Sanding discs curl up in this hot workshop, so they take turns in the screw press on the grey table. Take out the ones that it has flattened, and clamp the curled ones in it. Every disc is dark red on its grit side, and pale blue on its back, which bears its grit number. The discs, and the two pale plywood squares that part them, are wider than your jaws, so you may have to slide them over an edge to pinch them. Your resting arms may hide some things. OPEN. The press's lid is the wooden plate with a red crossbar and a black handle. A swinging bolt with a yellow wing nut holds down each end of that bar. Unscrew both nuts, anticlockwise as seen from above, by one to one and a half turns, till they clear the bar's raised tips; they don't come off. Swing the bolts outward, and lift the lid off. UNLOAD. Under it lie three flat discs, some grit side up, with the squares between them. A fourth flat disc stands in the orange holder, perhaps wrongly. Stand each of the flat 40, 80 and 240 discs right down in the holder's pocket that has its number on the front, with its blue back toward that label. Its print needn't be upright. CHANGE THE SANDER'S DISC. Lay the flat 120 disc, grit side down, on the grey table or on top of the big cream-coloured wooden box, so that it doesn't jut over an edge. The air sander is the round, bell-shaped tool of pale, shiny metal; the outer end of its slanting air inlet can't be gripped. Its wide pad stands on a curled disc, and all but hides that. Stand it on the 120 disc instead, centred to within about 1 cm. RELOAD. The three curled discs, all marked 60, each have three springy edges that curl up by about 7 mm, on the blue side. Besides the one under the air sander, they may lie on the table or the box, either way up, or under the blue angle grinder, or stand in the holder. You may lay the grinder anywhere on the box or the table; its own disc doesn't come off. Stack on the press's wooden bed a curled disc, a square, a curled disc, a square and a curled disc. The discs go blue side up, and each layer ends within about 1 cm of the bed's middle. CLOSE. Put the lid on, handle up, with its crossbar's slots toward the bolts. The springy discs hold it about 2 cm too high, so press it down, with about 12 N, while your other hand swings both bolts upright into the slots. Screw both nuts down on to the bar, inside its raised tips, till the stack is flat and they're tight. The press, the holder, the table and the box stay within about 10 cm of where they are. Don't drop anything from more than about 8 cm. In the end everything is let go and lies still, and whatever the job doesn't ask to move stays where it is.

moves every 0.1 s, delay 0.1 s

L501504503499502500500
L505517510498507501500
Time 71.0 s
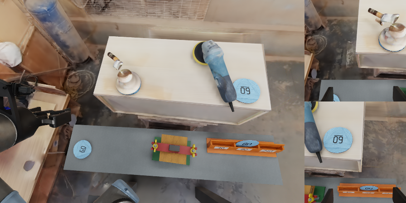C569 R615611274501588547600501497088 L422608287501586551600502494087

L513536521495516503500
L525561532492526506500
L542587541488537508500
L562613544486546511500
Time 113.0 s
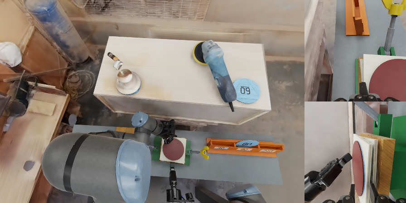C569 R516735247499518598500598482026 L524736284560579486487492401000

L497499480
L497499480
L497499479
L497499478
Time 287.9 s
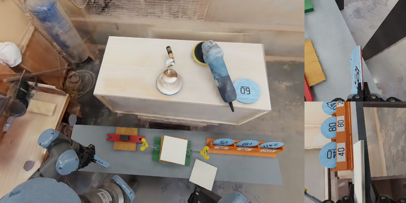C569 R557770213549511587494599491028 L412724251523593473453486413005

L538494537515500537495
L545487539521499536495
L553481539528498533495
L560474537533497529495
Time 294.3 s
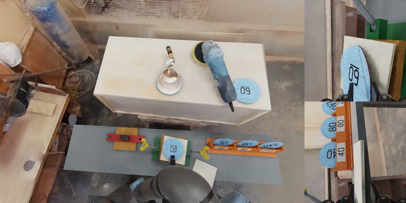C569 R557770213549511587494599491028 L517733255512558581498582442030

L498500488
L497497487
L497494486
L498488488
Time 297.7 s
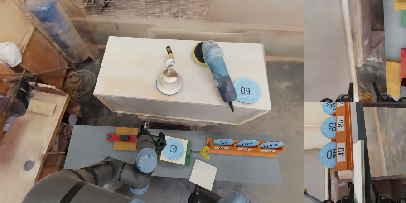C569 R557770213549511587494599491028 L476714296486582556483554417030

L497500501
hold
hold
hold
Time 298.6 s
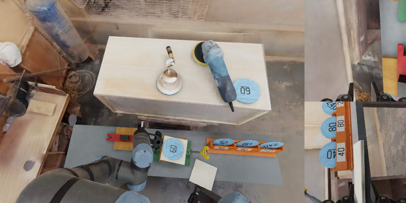C569 R557770213549511587494599491028 L470719296485586550482547414030

L421595480459494491500
L424592472459494486500
L436579468464494483500
L453559472473494484500
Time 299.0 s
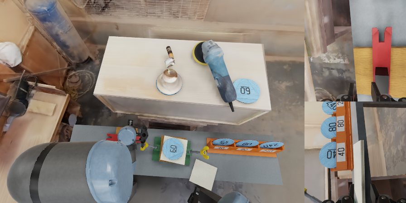C569 R557770213549511587494599491028 L450743292490598515489514402030

L470538479482496488500
L483522487490497492500
L492511493495498496500
L496506497498499498500
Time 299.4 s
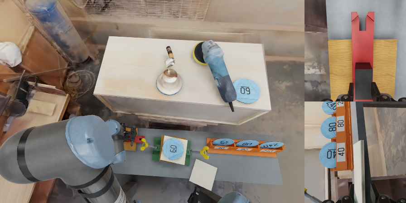C569 R557770213549511587494599491028 L443752287499600501493501400030

L499503499
hold
hold
hold
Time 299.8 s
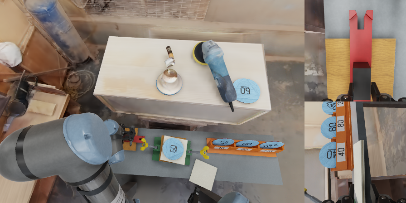C569 R557770213549511587494599491028 L443753287500600500494500400030

hold
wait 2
R503500505 L500499500500500500525
R505500509 L500499500500500500525
R508500514 L500499500500500500525
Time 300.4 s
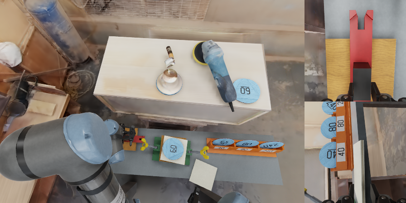C569 R557770213549511587494599491028 L443753287500600500494500400030

R510499517 L500499500500500500525
R510499518 L500499500500500500516
R510500518
R509500515
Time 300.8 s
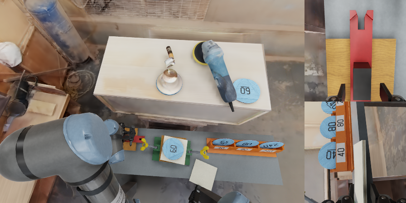C569 R559770217549511587494599491028 L443752287500600500494500400055

R508500515
R508500514
R506500511
R505500508
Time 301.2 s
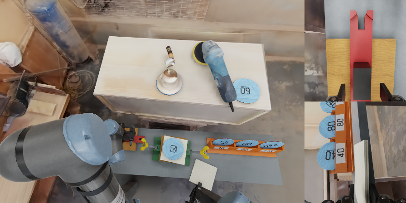C569 R561770220549511587494599491028 L443752287500600500494500400055

R503500505
R502499503
R501499502
R501499502500500499472
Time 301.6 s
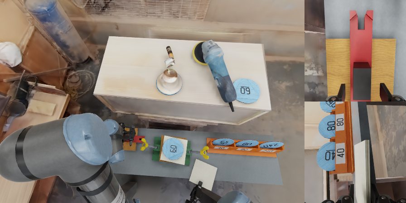C569 R562770222549511587494599491028 L443752287500600500494500400055

R501499501500500500472
R500500501500500500472
hold
R500500500500500500482
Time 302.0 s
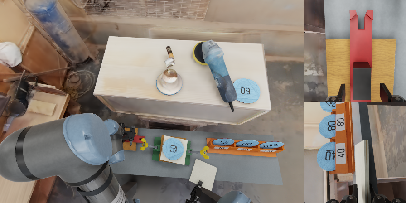C569 R562770222549511587495599491013 L443752287500600500494500400055

R500500500500500500493
R500498499500500500493
R500495499500500500493
R500493499
R499492499
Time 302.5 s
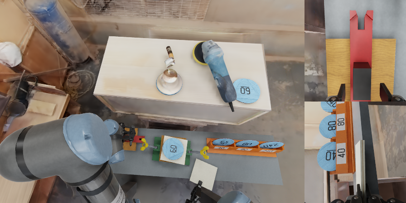C569 R562770222549511587495599491007 L443752287500600500494500400055

R499491499
R499491499
R499492499
R499492499
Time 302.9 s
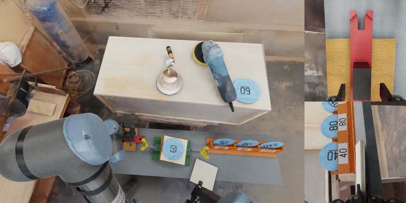C569 R562768222549511587495599491007 L443752287500600500494500400055

R499493499
R500493499
R500494500
R500494500
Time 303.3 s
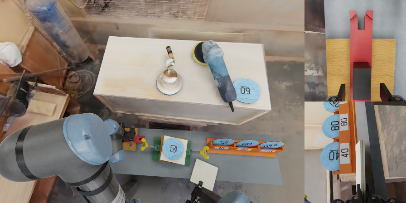C569 R562767222549511587495599491007 L443752287500600500494500400055

R500494499
R499495499
R499495499
R499495499
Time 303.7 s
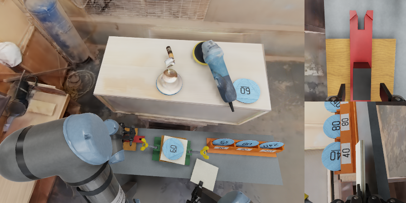C569 R562765222549511587495599491007 L443752287500600500494500400055

R499495499
R499495499
R499495499
R500495499
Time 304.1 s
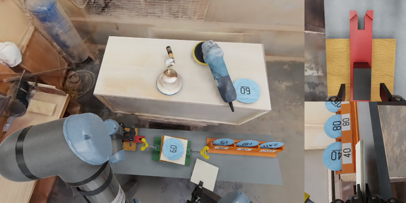C569 R562764222549511587495599491007 L443752287500600500494500400055

R500495499
R500495500
R499496499
R499497499
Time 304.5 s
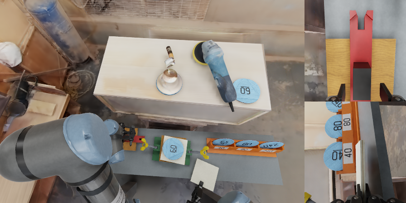C569 R562763222549511587495599491007 L443752287500600500494500400055

R499498499
hold
hold
hold
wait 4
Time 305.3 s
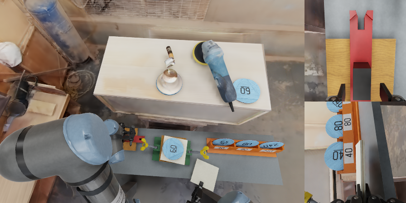C569 R562763222549511587495599491007 L443752287500600500494500400055

R494497497499499500493
R476489488498497500493
R452474477496494501493
R426455466495491502493
R406435460493489503493
R422443467495491502493
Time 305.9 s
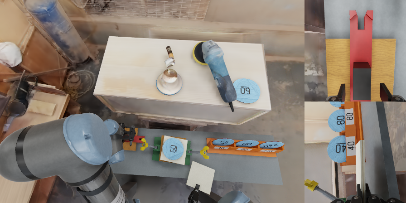C569 R552757217545513588495599488007 L443752287500600500494500400055

R418430469494490502493
R421421474495490502493
R425418478495490502493
R439427483496492502493
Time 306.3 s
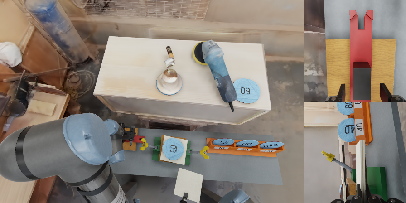C569 R530739208536519591494598482007 L443752287500600500494500400055

R458448490497495502493
R475467494498497501493
R487483497
R493492498
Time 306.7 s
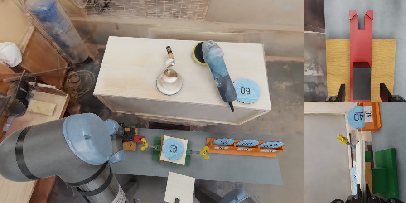C569 R520726206532521592494598480007 L443752287500600500494500400055

R496497499
R498499499
hold
hold
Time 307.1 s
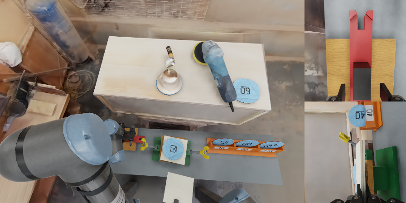C569 R520725206532521592494598479007 L443752287500600500494500400055

hold
R498501510501499500493
R492503535504498500493
R487506568507496500493
R486509600511494499493
R489511619512493497493
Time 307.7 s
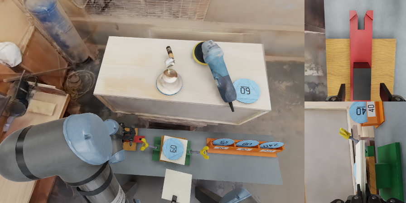C569 R517726213530519593494598482007 L443752287500600500494500400055

R495511620511492496493
R500510600509493496493
R503507569506495497493
R504505542504497498493
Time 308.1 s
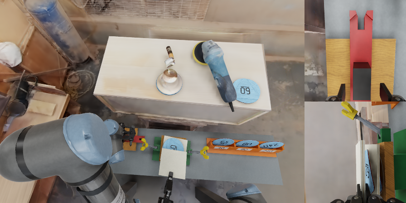C569 R515728240525510596497599490007 L443752287500600500494500400055

R504503522
R503502511
R503501505
R502501503
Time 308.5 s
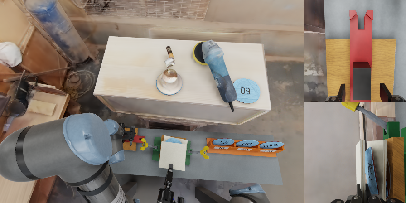C569 R515729247523508597498600493007 L443752287500600500494500400055

R502500501
hold
hold
hold
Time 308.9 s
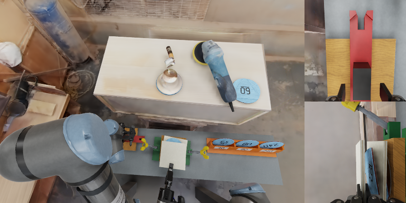C569 R516729248523507597498600493007 L443752287500600500494500400055

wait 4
R500505500
R500509500
R500512500
R500513500
R500512500
R500510500
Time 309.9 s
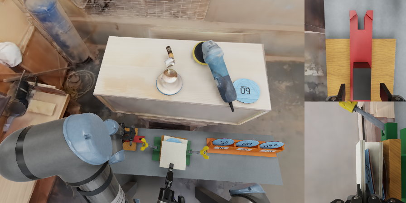C569 R516731248523507597498600493007 L443752287500600500494500400055

R500510500500500500517
R500510500500500500517
R499508500500500500517
R499506500500500500517
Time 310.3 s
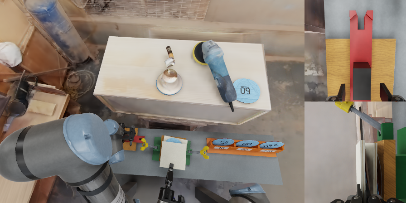C569 R516733248523507597499600493009 L443752287500600500494500400055

R499504500500500500513
R499503500
R500502494
R500502489
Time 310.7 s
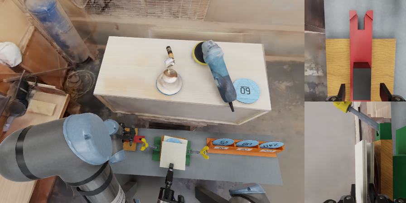C569 R516734247523507597499600493024 L443752287500600500494500400055

R500502483
R500502479
R500501479
R500501479
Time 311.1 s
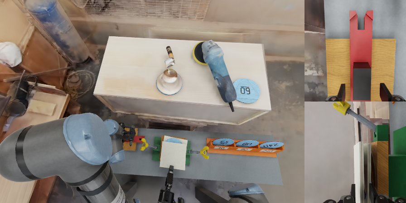C569 R516735244523507597499600493024 L443752287500600500494500400055

R500500484
R500500488
R500500493500500500476
R500499496500500500476
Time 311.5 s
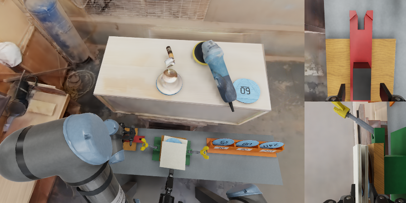C569 R516735240523507597499600493024 L443752287500600500494500400055

R500499498500500500476
hold
R501500504500500500486
R501500509
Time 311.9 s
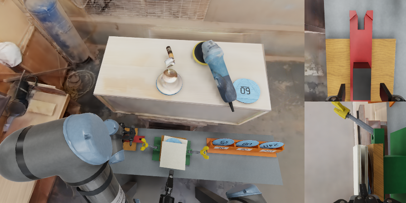C569 R516735239523507597499600493000 L443752287500600500494500400055

R502500513
R502500517
R503500518
R503500519
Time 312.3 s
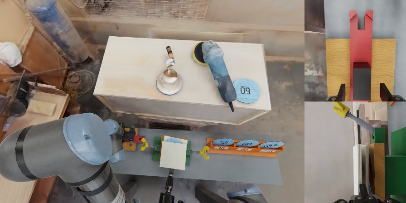C569 R516735241523507597498600493000 L443752287500600500494500400055

R502500515
R502500515
R502500514
R502500512
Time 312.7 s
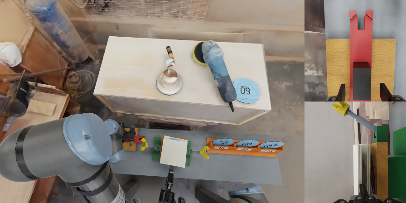C569 R517735245523507597498600493000 L443752287500600500494500400055

R502500512
R502500511
R502500510
R502500508
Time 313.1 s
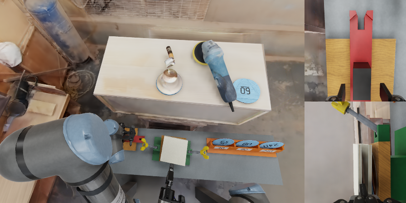C569 R517735248523507597498600493000 L443752287500600500494500400055

R501500506
R501500504
R501500502
R501495499
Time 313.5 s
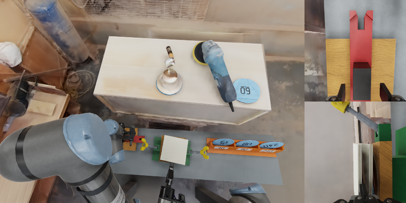C569 R517735249523507597498600493000 L443752287500600500494500400055

R500489495
R500487494
R499485494500500500528
R499485495500500501528
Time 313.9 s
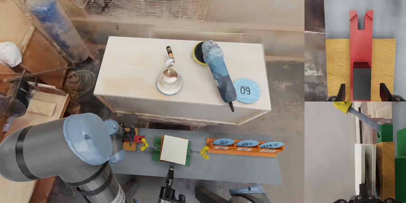C569 R517734248523507597499600493000 L443752287500600500494500400055

R500488497500500501528
R500492498500500501528
R500495499500500500518
R500497500
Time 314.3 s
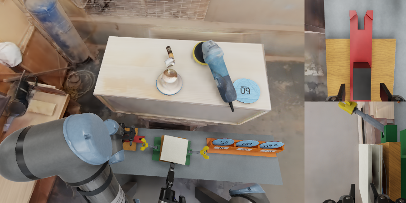C569 R517731248523507597498600493027 L443752287500600500494500400055

hold
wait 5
R503493503499502499500
R512476511498507494500
R527450522496513488500
